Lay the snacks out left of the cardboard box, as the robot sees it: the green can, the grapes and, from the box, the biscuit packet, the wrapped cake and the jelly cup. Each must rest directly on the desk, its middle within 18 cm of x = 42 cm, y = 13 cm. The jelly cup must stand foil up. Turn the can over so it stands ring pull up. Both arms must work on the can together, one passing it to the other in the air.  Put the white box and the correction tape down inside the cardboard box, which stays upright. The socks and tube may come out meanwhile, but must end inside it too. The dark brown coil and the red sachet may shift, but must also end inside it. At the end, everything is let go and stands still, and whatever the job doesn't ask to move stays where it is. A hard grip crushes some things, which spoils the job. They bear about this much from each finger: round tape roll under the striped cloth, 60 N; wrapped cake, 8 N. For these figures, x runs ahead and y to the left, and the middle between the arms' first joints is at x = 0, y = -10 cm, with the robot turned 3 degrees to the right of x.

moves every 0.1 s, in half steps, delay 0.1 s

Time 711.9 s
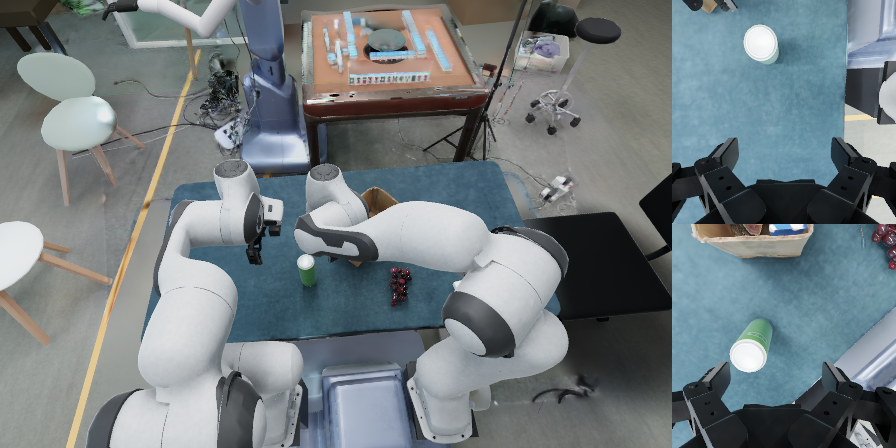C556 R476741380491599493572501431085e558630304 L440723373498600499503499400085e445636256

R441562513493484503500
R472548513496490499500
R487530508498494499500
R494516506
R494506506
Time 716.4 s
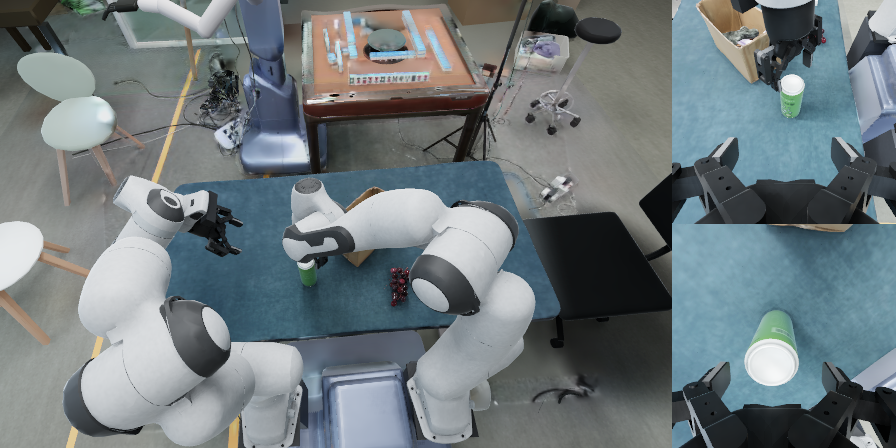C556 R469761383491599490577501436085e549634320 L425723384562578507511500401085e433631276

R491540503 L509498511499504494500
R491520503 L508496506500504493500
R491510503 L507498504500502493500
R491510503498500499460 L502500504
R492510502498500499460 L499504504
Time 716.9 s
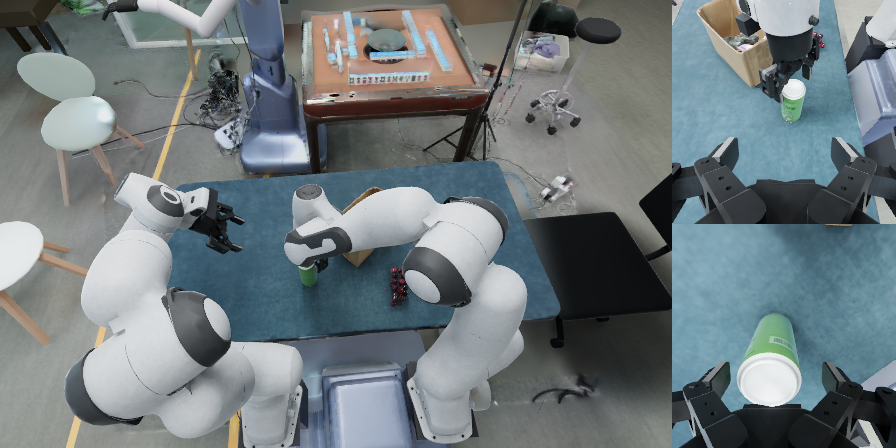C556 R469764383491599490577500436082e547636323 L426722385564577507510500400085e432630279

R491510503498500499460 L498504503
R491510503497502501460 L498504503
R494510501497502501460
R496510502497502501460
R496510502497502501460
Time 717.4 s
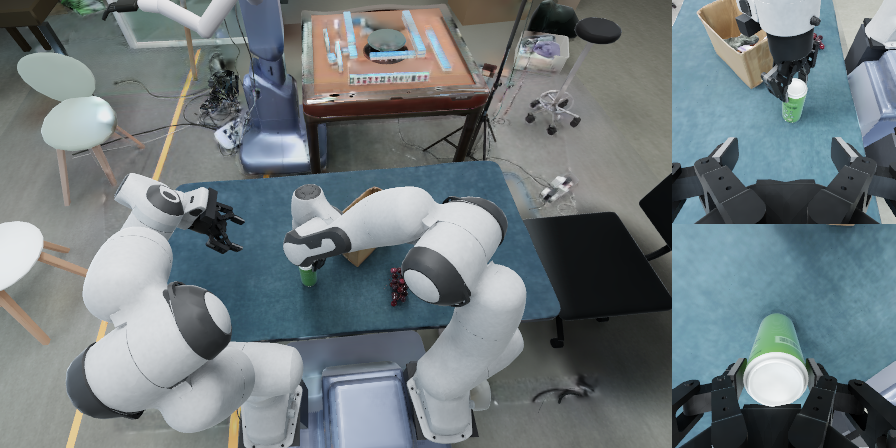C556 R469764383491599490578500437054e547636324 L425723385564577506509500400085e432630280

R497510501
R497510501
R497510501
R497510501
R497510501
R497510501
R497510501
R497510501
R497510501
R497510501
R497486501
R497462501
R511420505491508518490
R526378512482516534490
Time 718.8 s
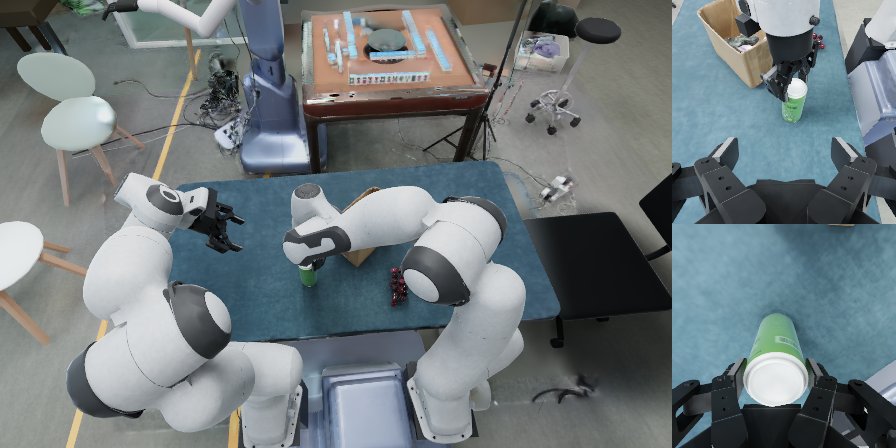C556 R468764384491599488577500436054e548636323 L425723385564577506509500400085e432630281

R550362519472524556490
R574358525469528568490
R588376523466532576490
R593398516467534579490
R585412509466534580490 L526496505502500487500
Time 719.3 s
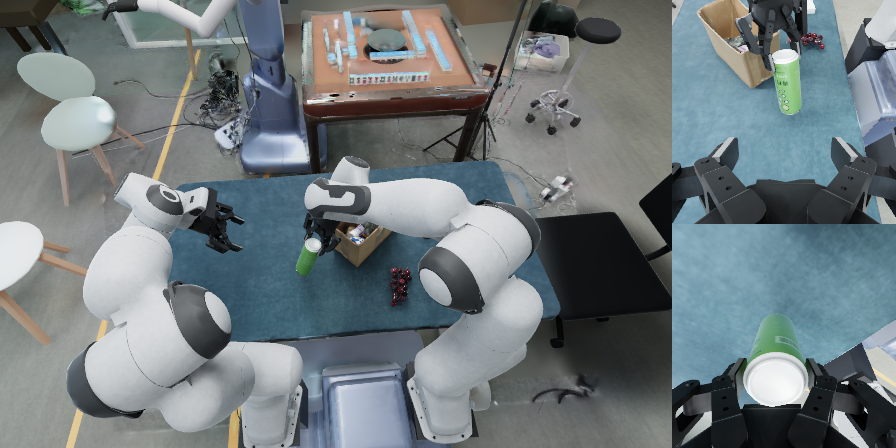C556 R478745391451582472561510421054e556633319 L425723385564577506509500400085e432630281

R577416508465534582490 L548496510503500473500
R569412508466534583490 L591496522505500448500
R565408514465536585490 L619504531505502431500
R562408519467538586490 L638516539503502420500
R560412525466538588490 L642528544502504417500
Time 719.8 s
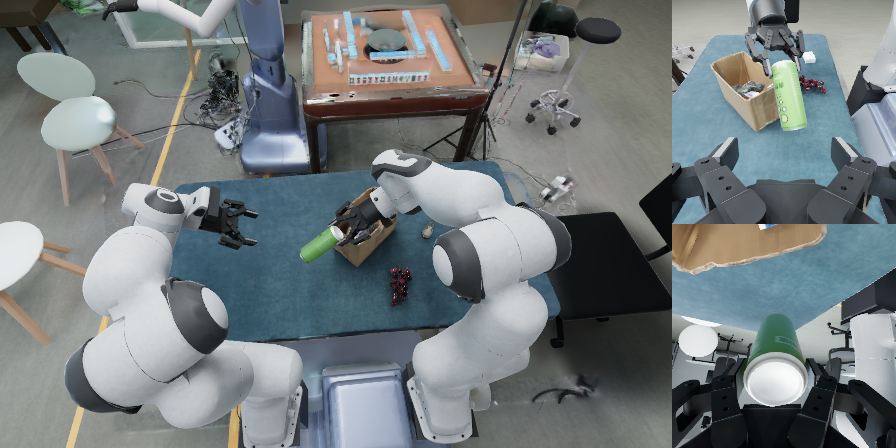C556 R494734394414541471536510407054e564633321 L443716389587549510510503401085e431630287

R557418530468538584490 L632534544502504422500
R557420533469538583490 L620538544502502429500
R545430530478532569490 L589538535499502447500
R534436525484526557490 L566536527498502460500
R516446516493518539490 L535530516497502479500
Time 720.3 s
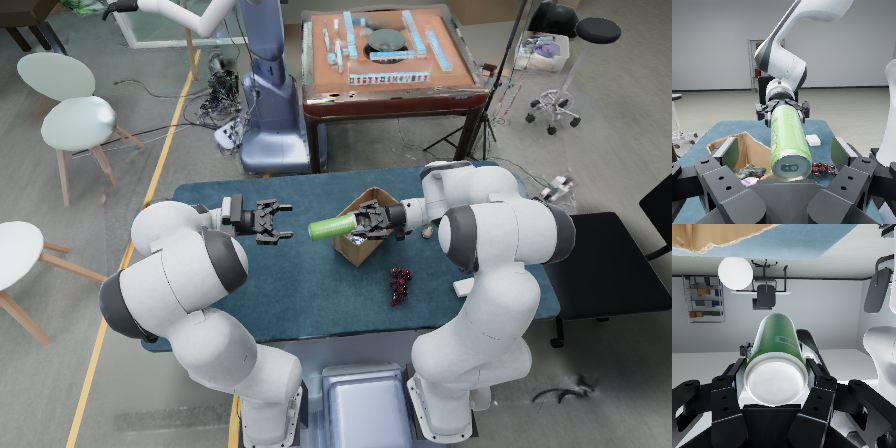C556 R505727399401497485515498401054e569636331 L466718395599504510510502400085e434631308

R503448509501514527490 L516522513497502491500
R497450505507510519490 L503516509
R495450504509510516490 L499512509
R496452502509508516490 L500514507
R496452502509508516490 L501516506
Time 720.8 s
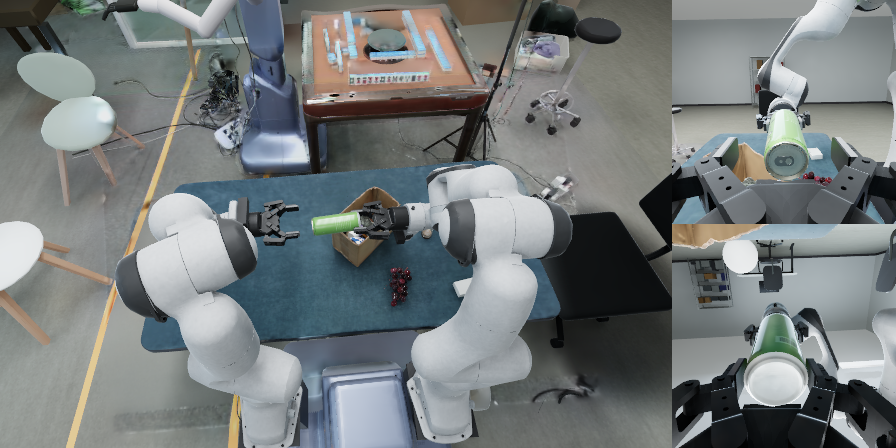C556 R506726400401491488513497401054e570638334 L468718396600499510510502400085e436633315

R497458501507508512490 L499516504
R501470498506506506490 L501516503
R503480495 L501512503
R503488492 L501506503
R502494494
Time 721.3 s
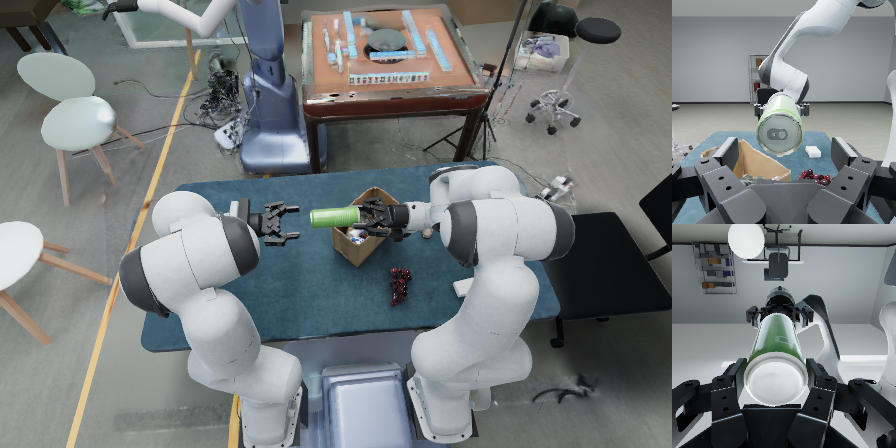C556 R506721400401486490510501400054e570637332 L468721396600500509509500400085e437633317

L497496501
L496494499
R498506503 L497496498
R498506506 L498496499
R498506506
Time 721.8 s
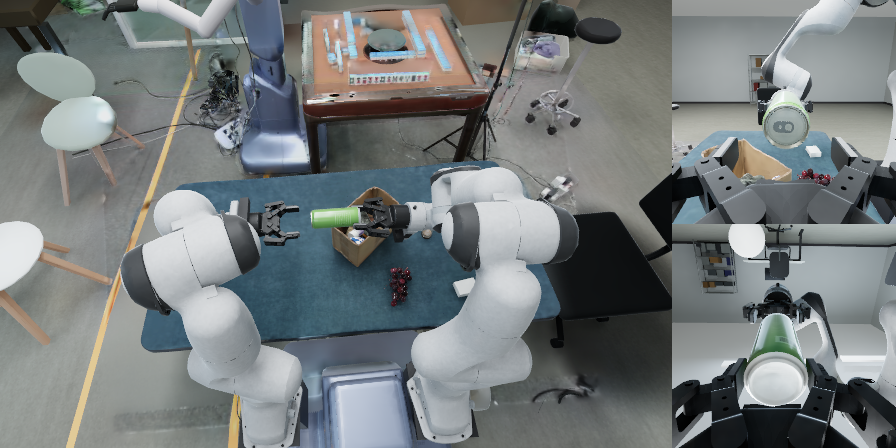C556 R506720399401486491509501400054e570636331 L467721397600500509509500400085e437633318

R498506506 L502498497
R499504504 L502498497
R499504504
R499502504
R498502503
R498502503 L522494500
L544492503
L569492505
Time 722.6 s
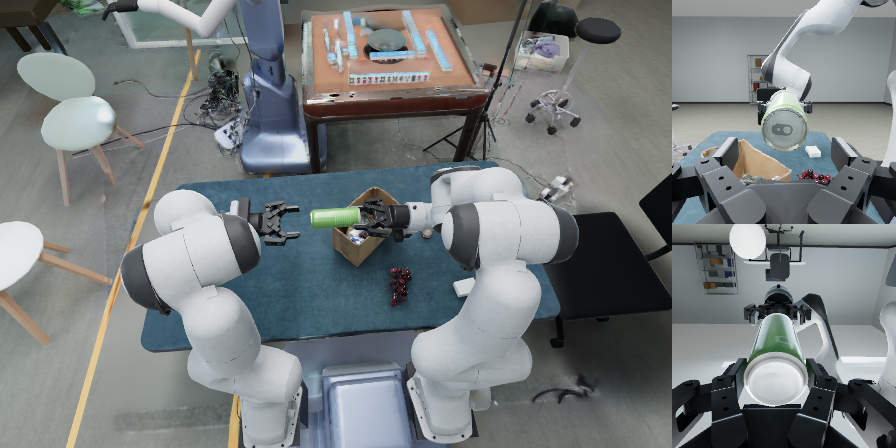C556 R506720399401486491509501400054e570636331 L469720397600499508508500400085e437633318

L585494506
R499502504 L583496502
L573496498
L547496495
L523494494498494503500
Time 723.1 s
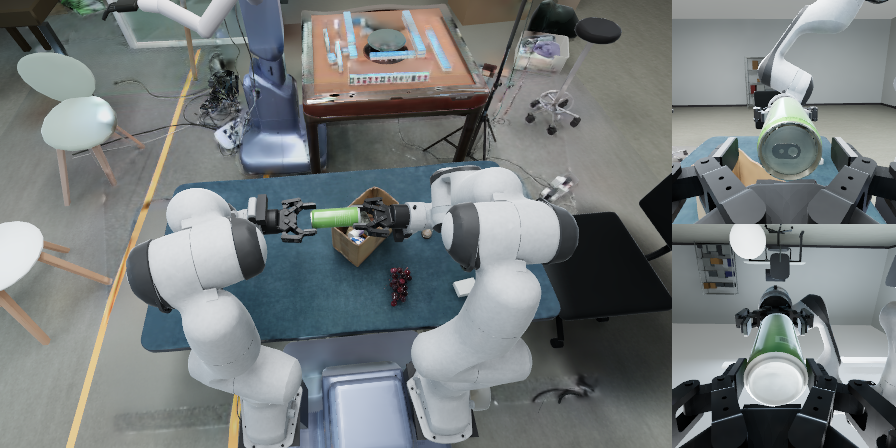C556 R506720400401486491509501400054e570636331 L482720399600499507507501400085e439633317

L509494494498494503500
L504494493498494503500
L504494493498496503460
L504496493498496503460
L506496494499496502460
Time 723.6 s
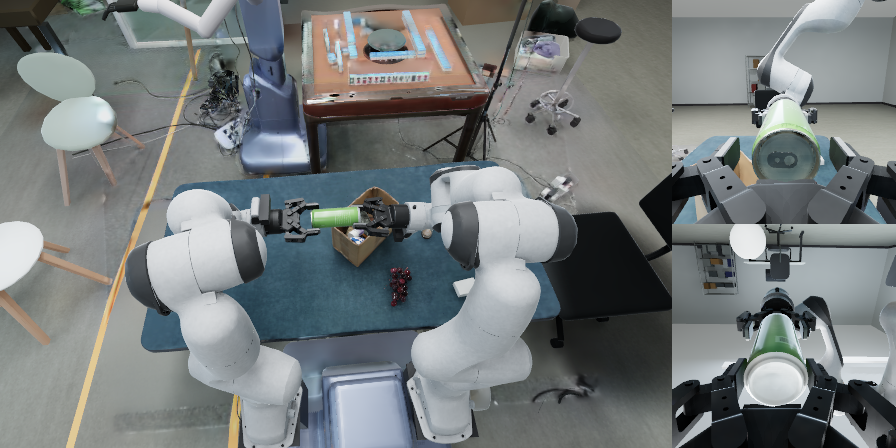C556 R506721400401486491509501400054e570636332 L483720399600500508508500400067e439632316

L506496494499498502460
L505496496500498500460
L504500498500500500460
L504500498500500500460
L504502501
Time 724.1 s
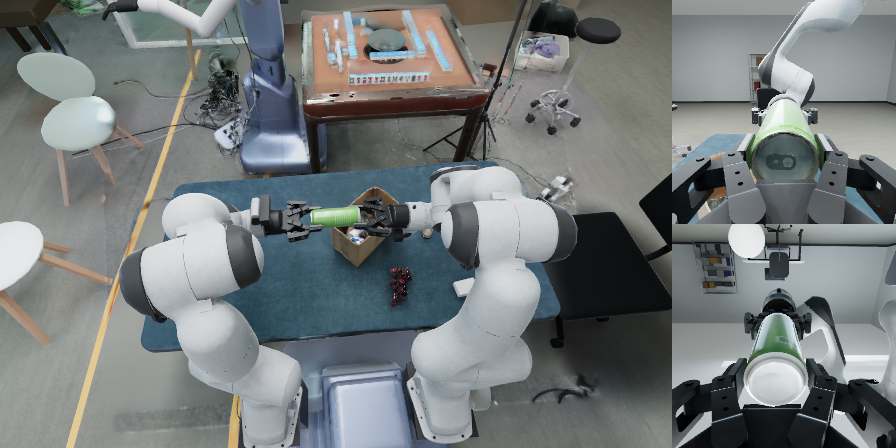C556 R506720400401486490510500400054e570636332 L483719398600501509509500400054e439632313

L504502501
L504502501
L504502501
L504502501
L504502501
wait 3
R498500499500500500531
R498500499500500500531
R498500499500500500531
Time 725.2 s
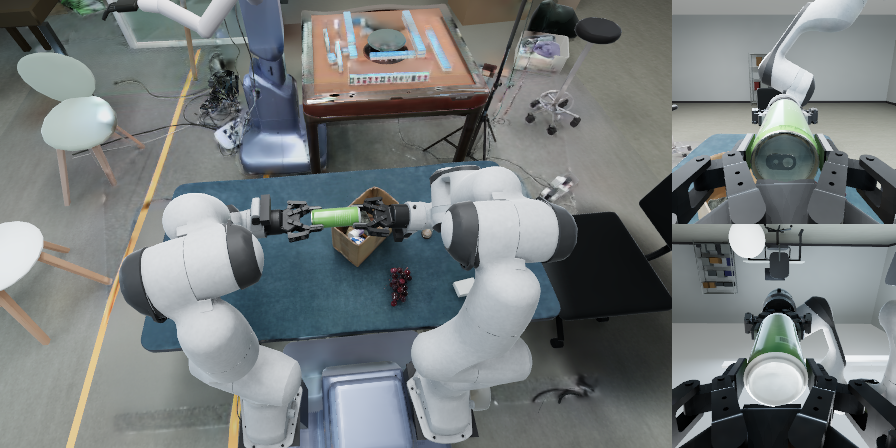C556 R506720400401486491510500400062e570636332 L483720398600501509509500400054e439632313

R499502497500500500523
R527504499498500499511 L492490504
R552504501 L488488507
R592518492512490482500 L462490503
R623532478525478466500 L435492497502500504490
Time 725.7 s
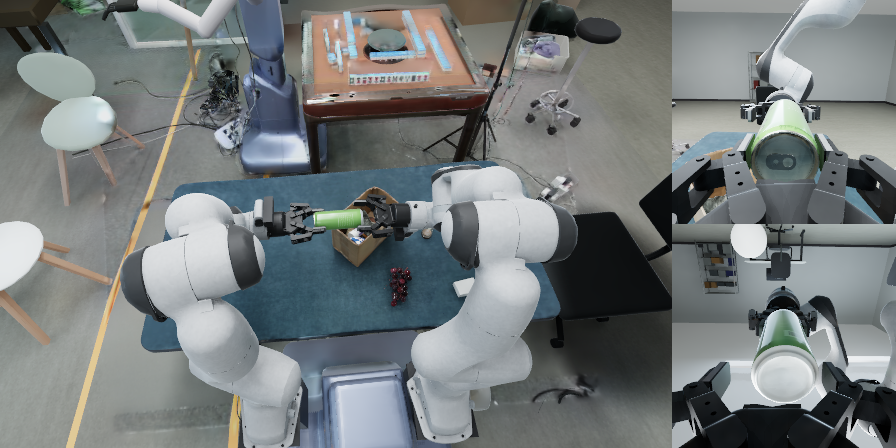C556 R509721401401488491509501400085e571636331 L484721398600501510510499400054e438631312

R621544465540468450500 L397514477499502531490
R605548457551462441500 L369534451496504557490
R578554448557456432500 L354550434492504581490
R559554441560454427500 L354546427491502593490
R551552438561452426500 L361542420494502597490
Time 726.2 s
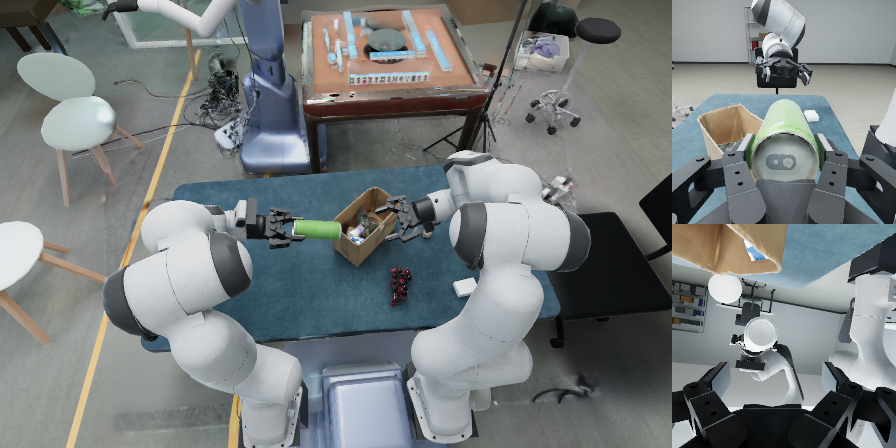C556 R528731395408527471534519408085e573634325 L462730393593536508509498400054e435630301

R548552436563452427500 L369546415495500598490
R551556431562452428500 L373552413494500599490
R554560426562452428500 L370560414493500601490
R561562423560452427500 L366564416493500601490
R564562422560452427500 L361566420492502603490
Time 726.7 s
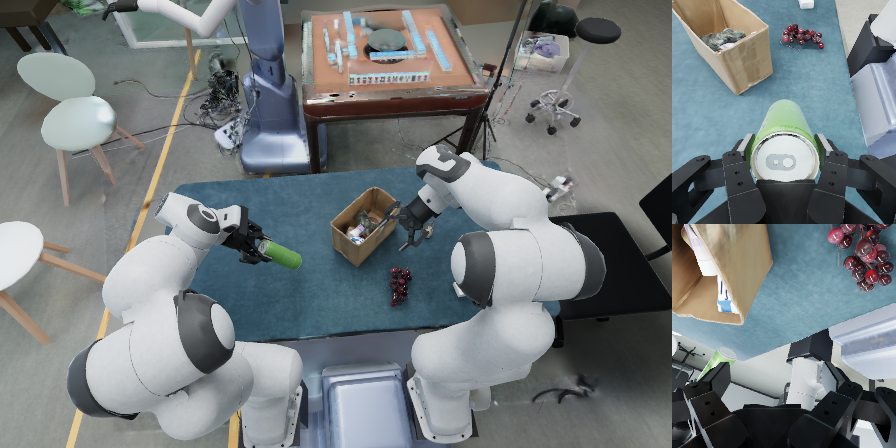C556 R535741389442575468569524432085e569630307 L438741379554584504510499400054e435630277

R565560423562452428500 L365580425492502598490
R567558424560452427500 L371592431493502594490
R566558429557456432500 L404600449496502567490
R564558432552460436500 L438602464497504544490
R554558447538472453500 L463586480498506525490
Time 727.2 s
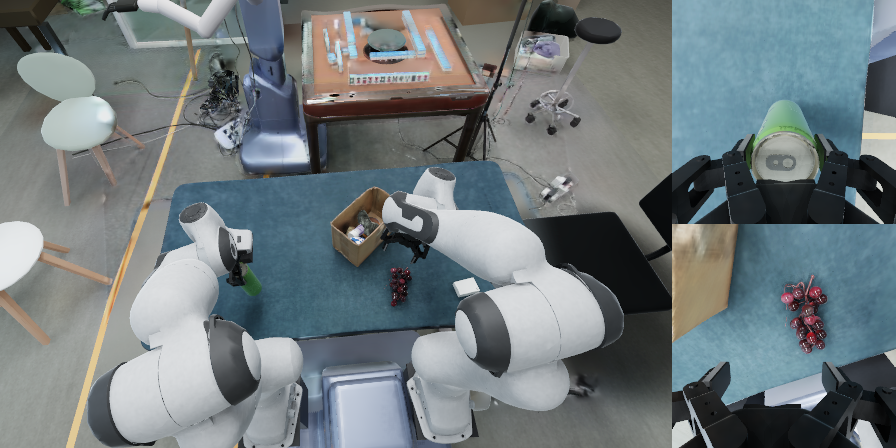C556 R543752380486598489592509462085e566629287 L419757367507600502512501401054e443631271

R544556459527482467500 L473576494497506515490
R537540474515490481500 L476552503495506511490
R530524484508494488500 L476534508493506510490
R525510491504496491500 L476520508494506508490
R522504493503496492500 L476510511496506509490
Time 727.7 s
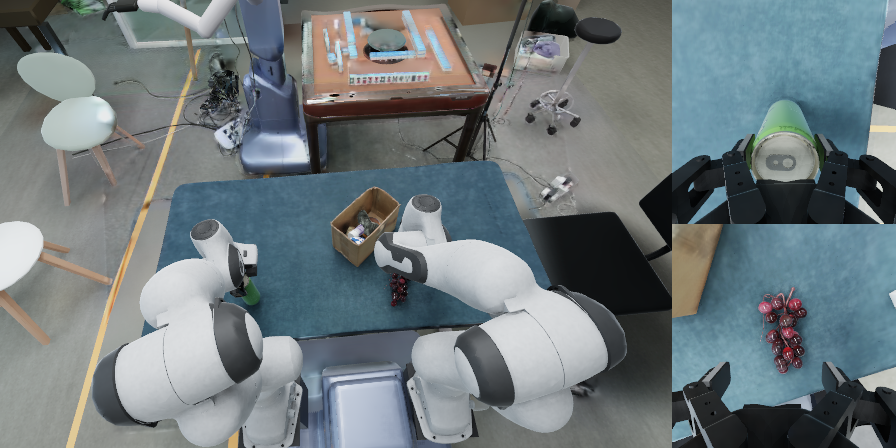C556 R546759376496600499595503468085e564630280 L419765365504600501512501401054e443630276

R522504493503498492500 L476506511496506509531
R522504493503498492500 L476506511496506509531
R519504493503498492500 L479506510496504507531
R516502494 L484508506495502504523
R512500496 L492510502496502502511
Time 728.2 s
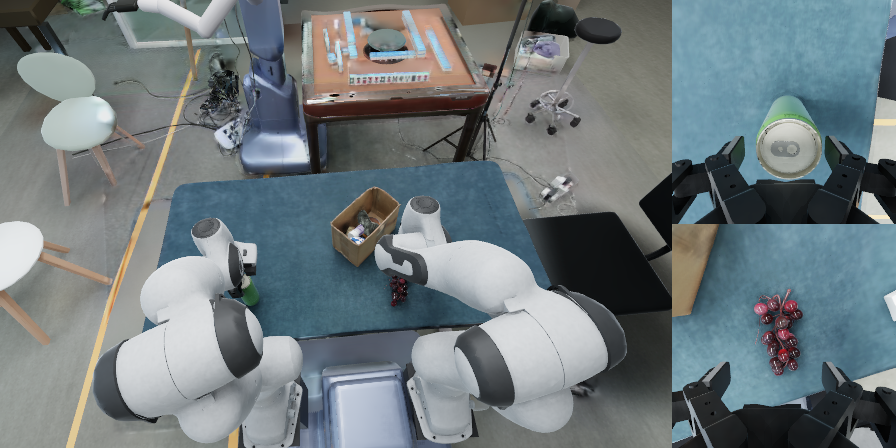C556 R547760375500600499595500470085e564630279 L416765367500600501510501401085e443629278

R508496498 L498512496
R506496499 L501508496
L502502497
hold
L501494498
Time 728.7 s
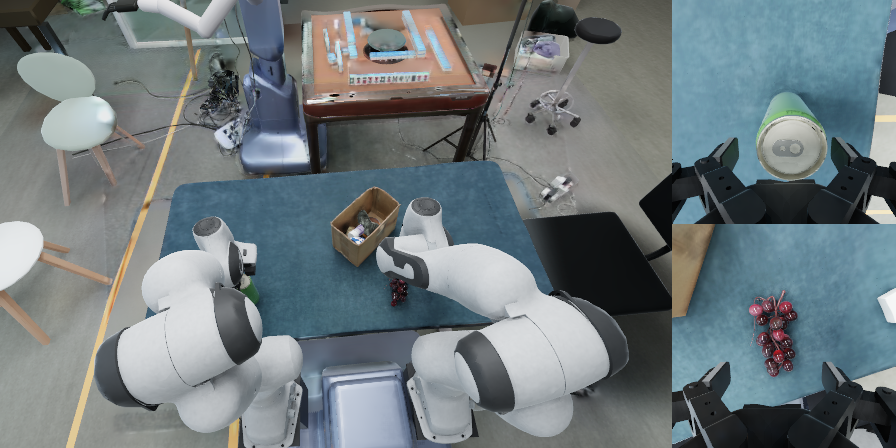C556 R548759375500600501595500470085e564631278 L416767367500600499509499400085e443629282

L501494498
L501494498
L501494498
L501494498
L501494498
L501496498
L501496498
R496530502 L501468498
R494558506 L501440498
R492602509 L494396501
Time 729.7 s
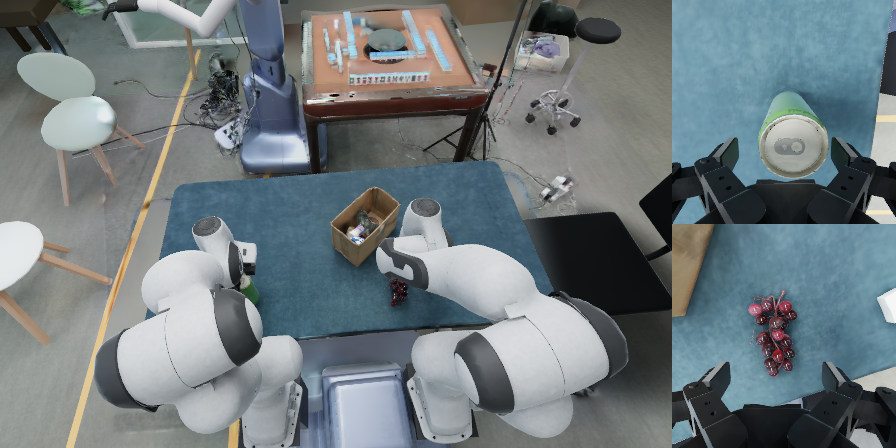C556 R548760375501600501595500470085e564630282 L415765367500600500509500400085e444630278

R489640512 L488358504
R489656509493500503500 L451360527
R488660507491500503500 L417376548
R487636508492500504500 L391412562
R486610510492500504500 L381444570493504496500
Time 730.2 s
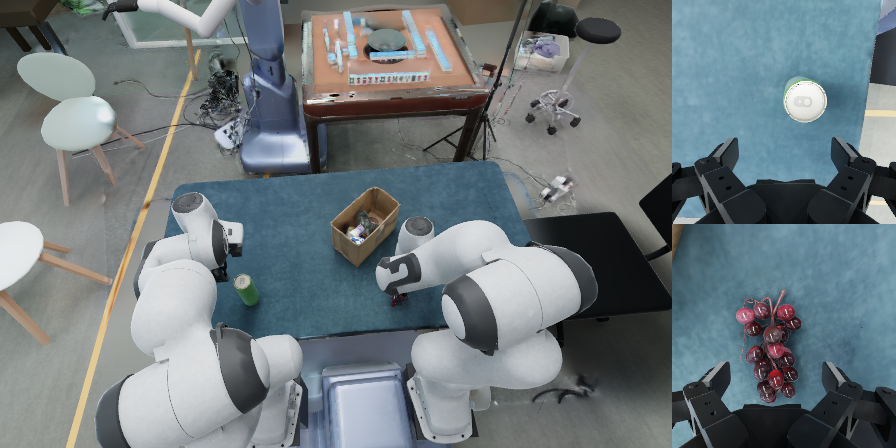C556 R549782374503600502596498471085e563629303 L406740373498600504511504401085e446632269

R486570514494502506500 L400474561489504495500
R488540521497502505500 L420496555486506496500
R493520522 L453514538486506496500
R496512521 L478522526489506495500
R496510517 L493522514489506495500
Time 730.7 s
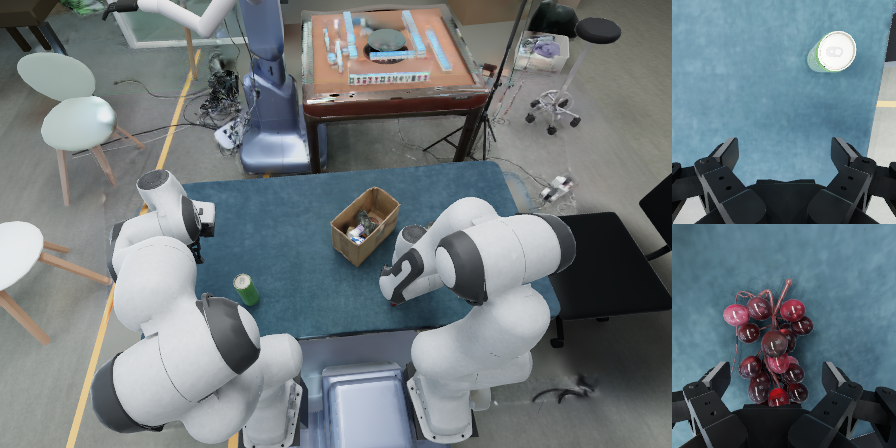C556 R547789374501600500596499471085e564632318 L392734381498600503512504401085e443630277

R497512515 L498518506492506494500
R497512512499502502460 L501514506492506494500
R496512509498500503460 L501514506493506496500
R495510504498500503460 L500512507493506496500
R494506501499500502460 L502512508496504495500
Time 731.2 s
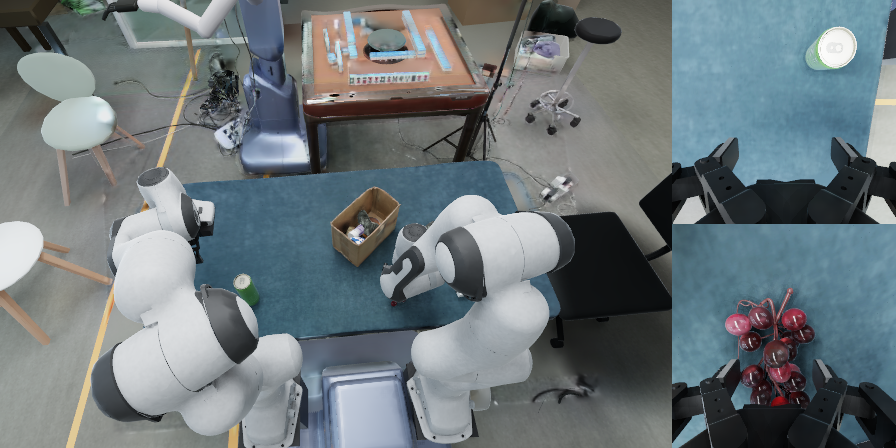C556 R547790376501600500595500470053e564632320 L391735381498600501510501401085e442629280

R498502499499500502460 L503508507
R499502497499500502460 L506504506
R499502497499500502460 L508500506
R499502497499500502460 L512496503
R499502497 L511496502
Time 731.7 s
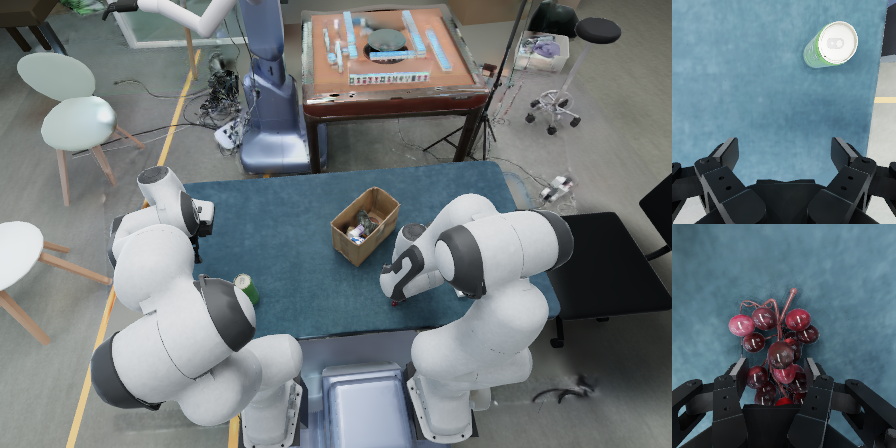C556 R547790376500600500595500470051e564632321 L391736382499600499509499400085e441629283

R499502497 L507496500
R499502497 L504496498
R499502497 L502496497
R499502497 L501496496
R499502497 L502496497
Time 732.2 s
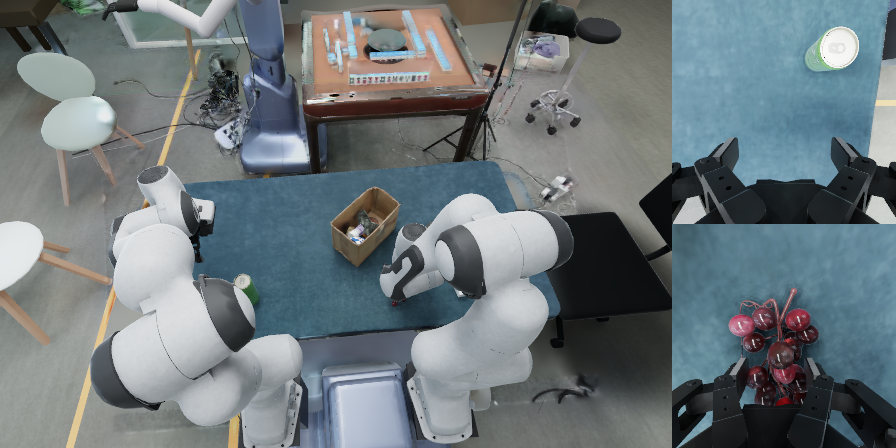C556 R547790376500600500595500470051e564632321 L391736382500600499509499400085e441629283

R499502497 L502496497
R499502497 L502496497
R499502497 L502496497
R499502497 L502496497
R499502497 L502498497
R499502497 L502498497
R499502497 L502500497
R499502497 L502502497
R499502497 L502504497
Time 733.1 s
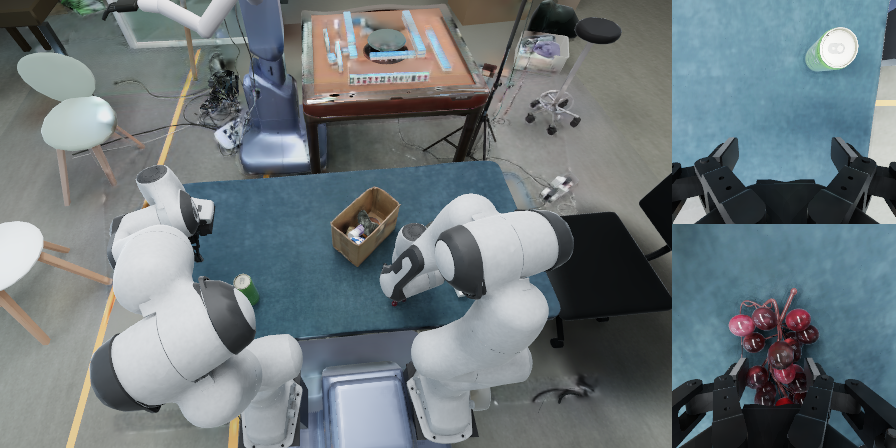C556 R547790376500600500595500470051e564632320 L392736382500600500509500400085e441629282

R499504497 L502504497
R499476497 L502504497
R499450497
R498394496
R501342496
R493296493505496496490
R478270486509496497490
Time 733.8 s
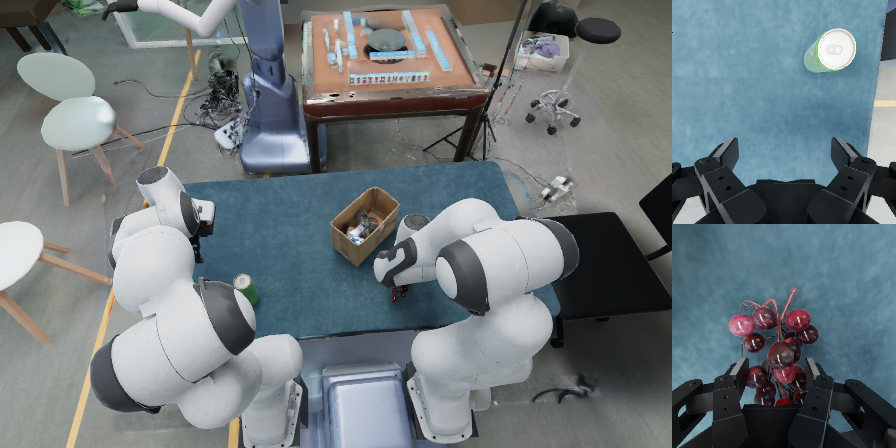C556 R547778379499600496595499468051e563631306 L392736382501600499509499400085e441629282

R438280473510496499490
R405302466509496501490
R363356460506498502490
R333400459
R311448459
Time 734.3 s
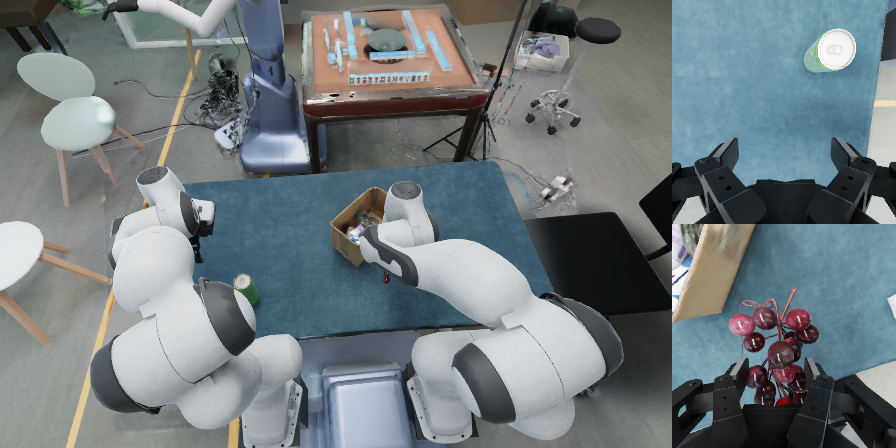C556 R530745378502600501596499470051e562631277 L392736382501600500509499400085e441629282

R304476459
R302494462495502504490
R300502465492502504490
R296514470491502506490
R297524476492500504490
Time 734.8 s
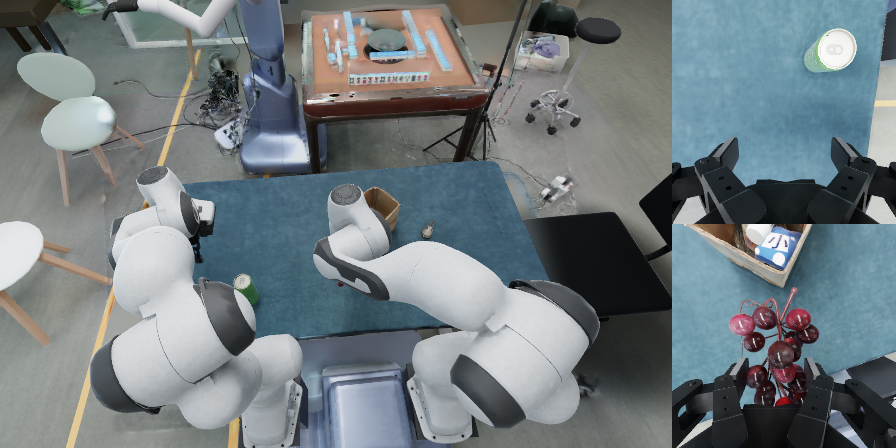C556 R494741373501600503595500470051e558631284 L392736382500600500509500400085e441629282

R310554479493500503490
R320580481493500500490
R352620484492500502490
R377650486492500502490
R417672488489500502490
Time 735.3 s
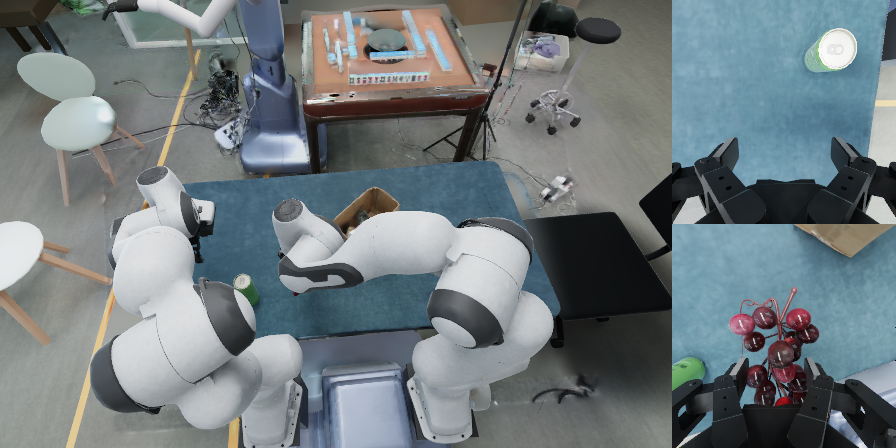C556 R464756371501600504595501470051e550634313 L392736382500600500509500400085e441629282

R444682487490500501490
R467656488493500500490
R481624492
R486580496
R488546499
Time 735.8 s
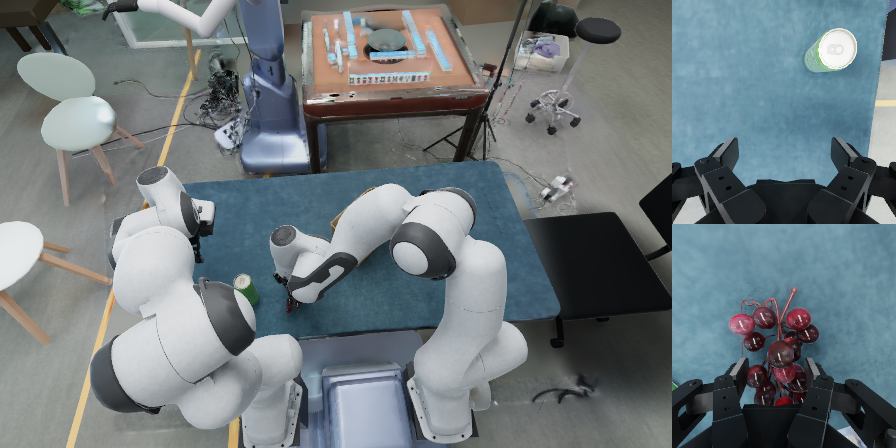C556 R459788369499600497595500469051e542646340 L392736382500600500509500400085e441629282

R489510502507498497490
R492492502507498497490
R496496499505498496490
R497496498
R498496499504498498525
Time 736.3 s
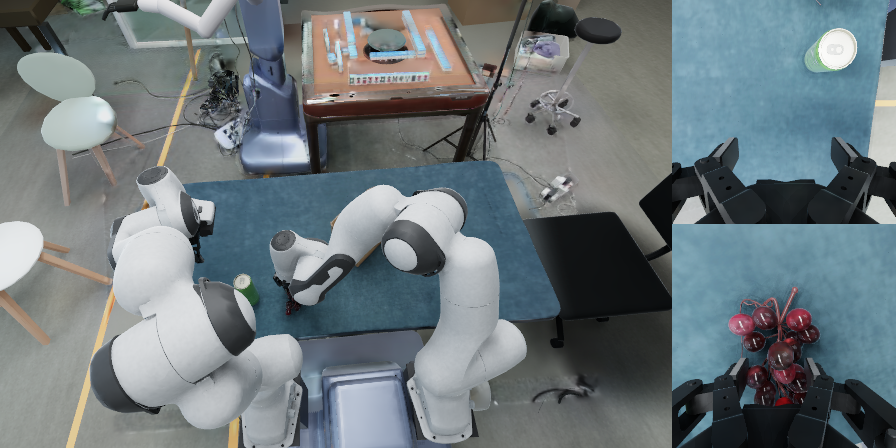C556 R457790369499600498595500469051e539650343 L392736382500600500509500400085e441629282

R498494499504498498525
R499494497504498498525
R498494496504498498518
R495490497504498498507
R494488498
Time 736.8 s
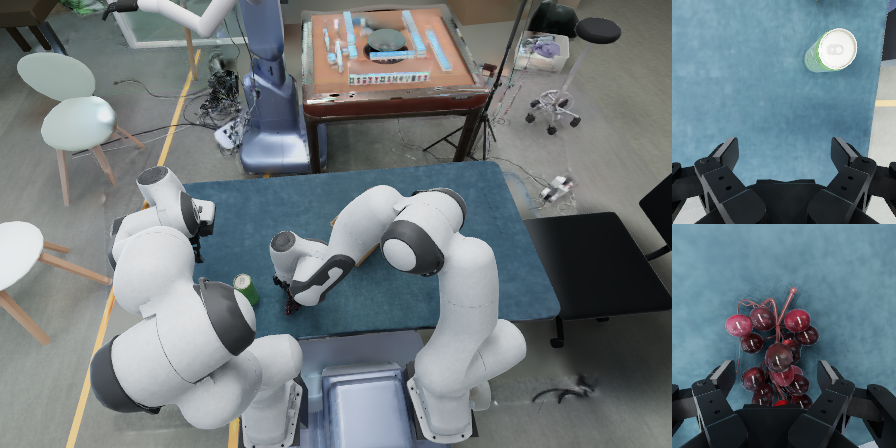C556 R457791369500600499595500470076e539650343 L392736382500600500509500400085e441629282

R499488502
R505490503
R509492504
R511494502
R509494501
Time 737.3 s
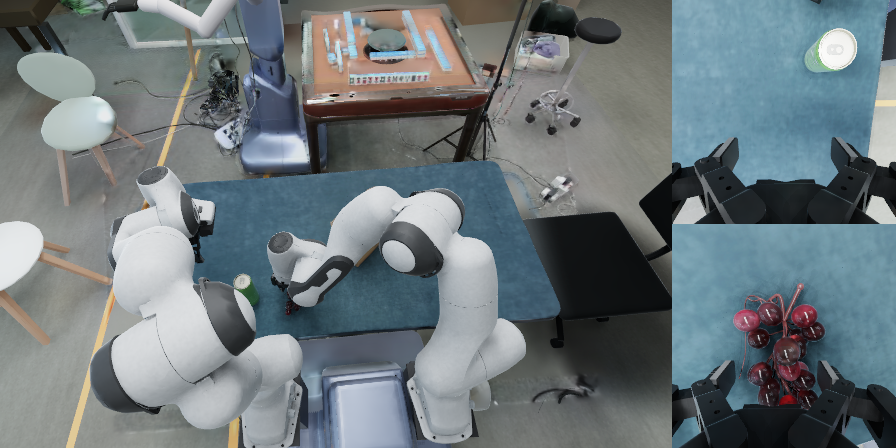C556 R456790369500600499595500470076e538650342 L392736382500600500509500400085e441629282

R506492502
R504492501
R504494501
R504496498
R503500495
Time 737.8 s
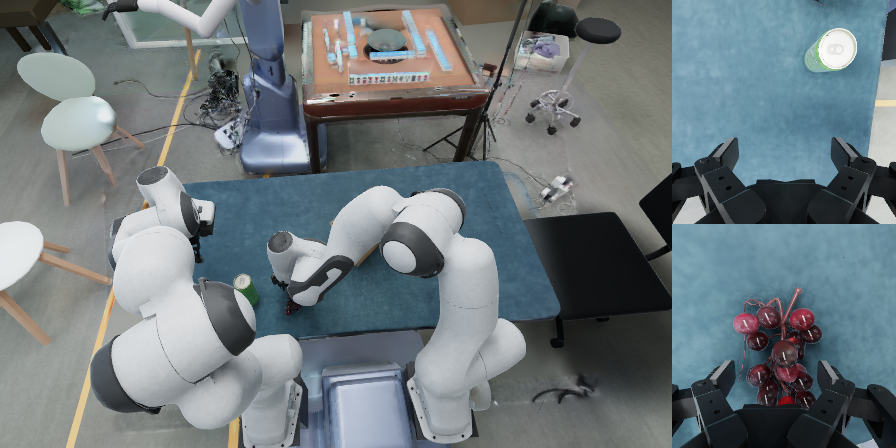C556 R457789370500600500595500470076e538649342 L392736382500600500509500400085e441629282

R503502495
R503502495
R503502495
R502502494
R501500496
hold
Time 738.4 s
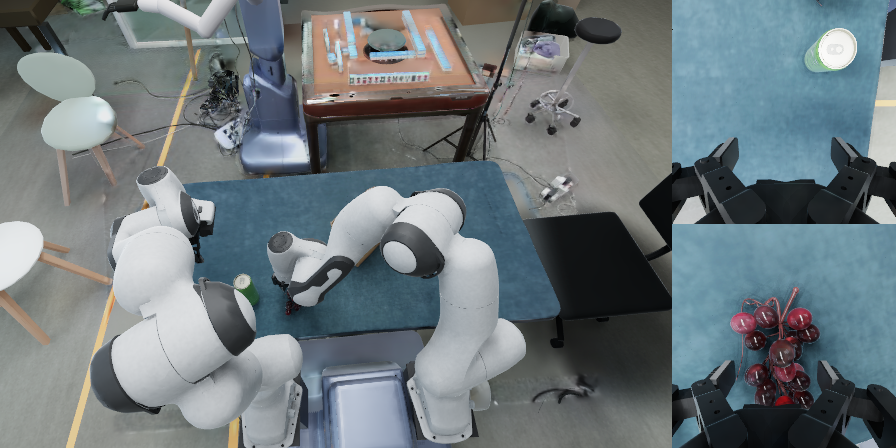C556 R457790369501600500595499470076e539649341 L392736382500600500509500400085e441629282

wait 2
R497472501
R498448499
R503398502499504502500
R511354505497508501500
R536330526497524501500
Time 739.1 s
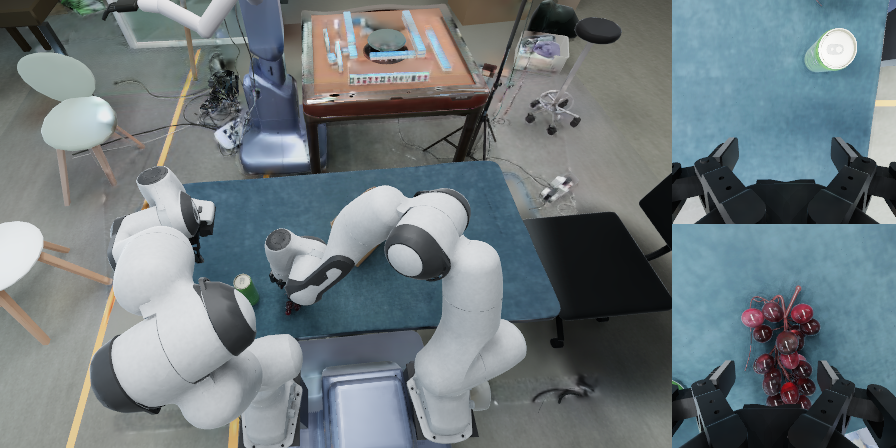C556 R456780369500600500595500468076e542644335 L392736382500600500509500400085e441629282

R558320546499542502500
R583352567498564503500
R596384580497578505500
R601428586496588507500
R600458588494594508500
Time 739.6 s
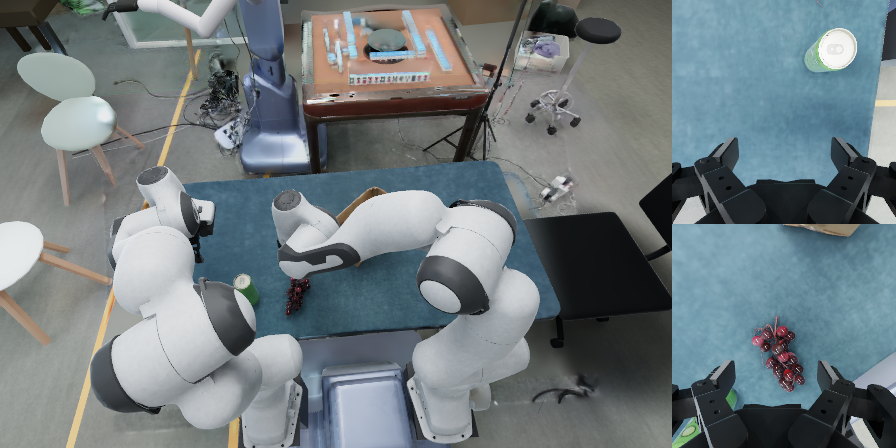C556 R468752382498600502575503433076e551633318 L392736382500600500509500400085e441629282

R594480586492598509500
R589490586491598511500
R584492587491598513500
R583492589493598514500
R581488592494598513484
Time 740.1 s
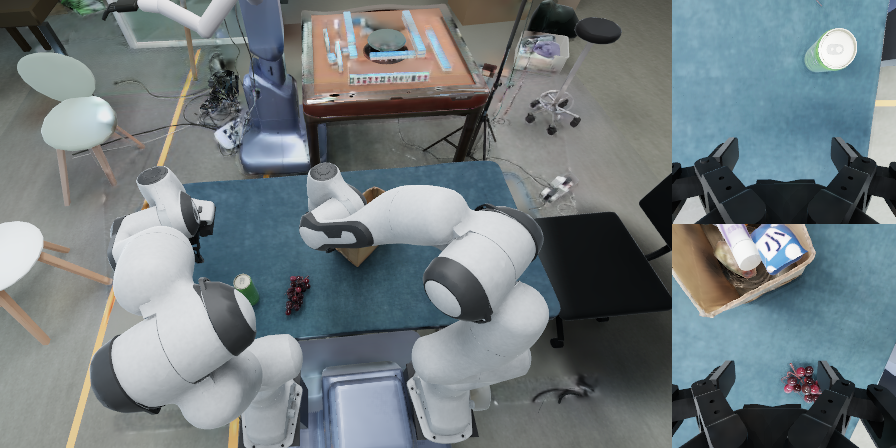C556 R487749400495600502520503402076e556632315 L392736382500600500509500400085e441629282

R579486594496600514484
R576484596496600514485
R572482598496598514500
R572484601496598514500
R570486604494598516500
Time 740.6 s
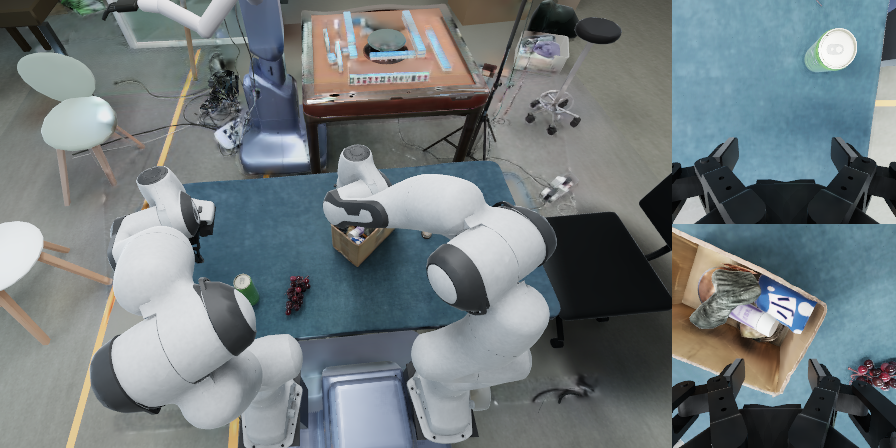C556 R506746416493600506457503410060e559632318 L392736382500600500509500400085e441629282

R567492605494594516500
R565498605494590516500
R546506590494572513500
R530512578494556513500
R510516557494532508500
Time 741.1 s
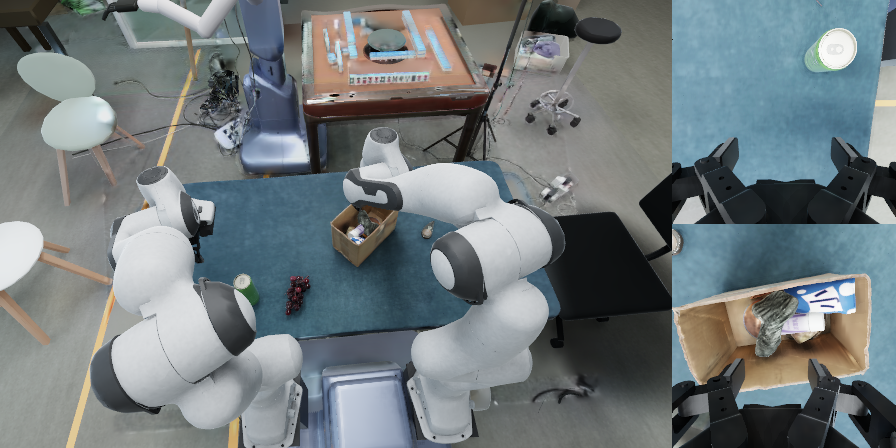C556 R520742430492599511416499446060e562632320 L392736382500600500509500400085e441629282

R497518541496516507500
R490516529497506505500
R491516525
R491514525
R491514525
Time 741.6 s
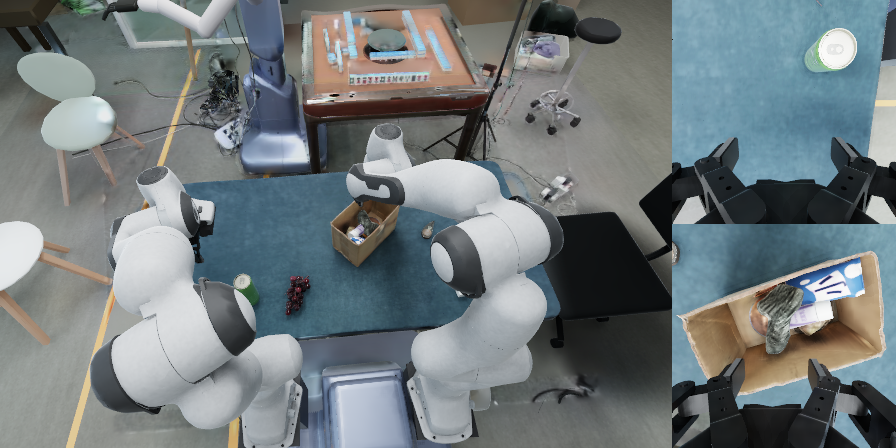C556 R521743432491599511412498452060e562633324 L392736382500600500509500400085e441629282

R490514522
R493514517
R498510511
R499504504
R503496499
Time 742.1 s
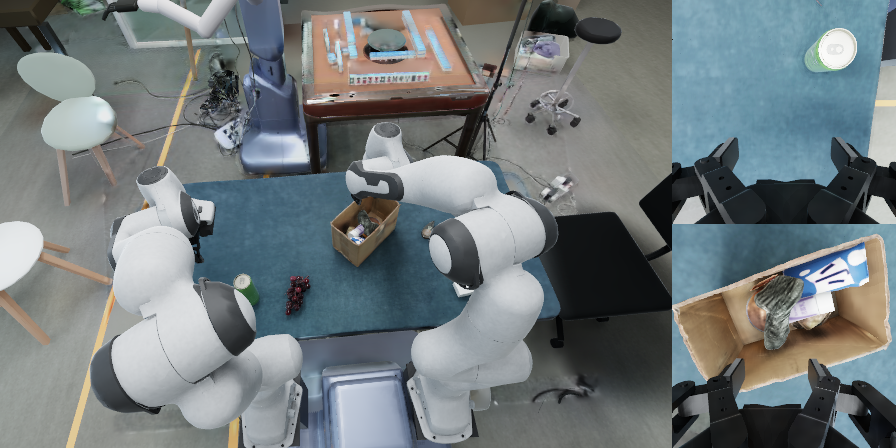C556 R519745436489599509412495452060e562635327 L392736382500600500509500400085e441629282

R503494495
R503492495
R503494492
R503494492
R503494492
R504494493
R504494493
R504496493
R506498492
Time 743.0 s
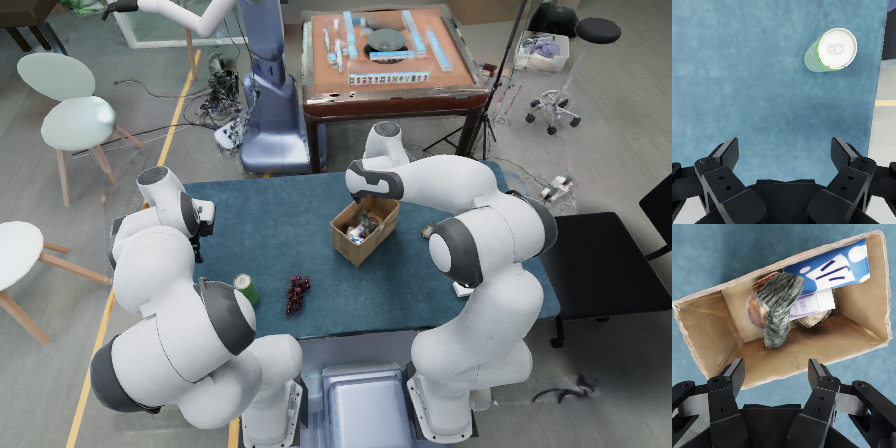C556 R519744436489599510412495452060e562635328 L392736382500600500509500400085e441629282

R506500492
R504502493
R503504495
R501504496
hold
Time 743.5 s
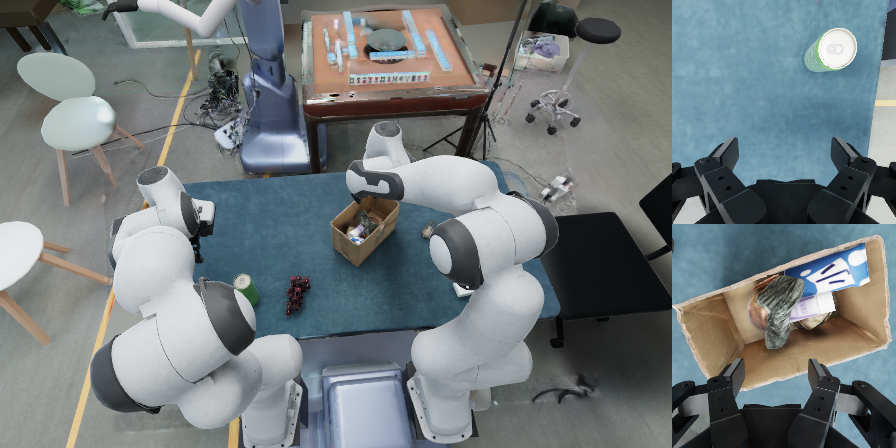C556 R520744435490599509412496452060e562635327 L392736382500600500509500400085e441629282

hold
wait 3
R497518508
R494538513
R493568514
R491594518499498502500
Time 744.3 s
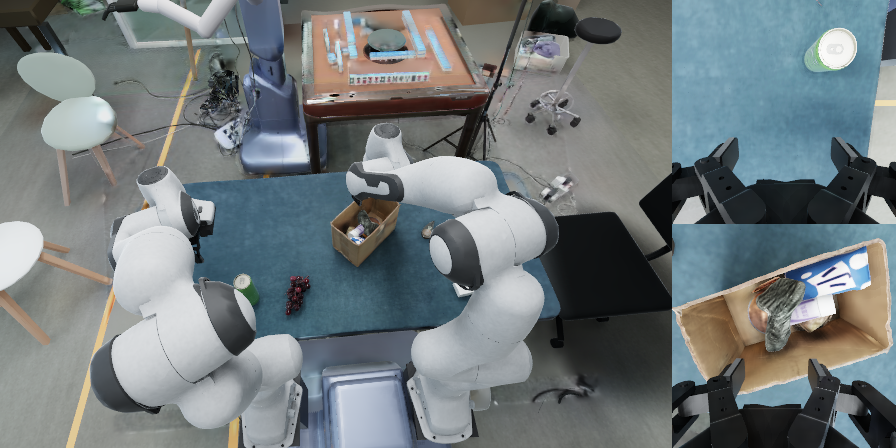C556 R520746435491599510413497451060e563635328 L392736382500600500509500400085e441629282

R488624518
R488642518
R487642520
R484634521
R482608519499506502500
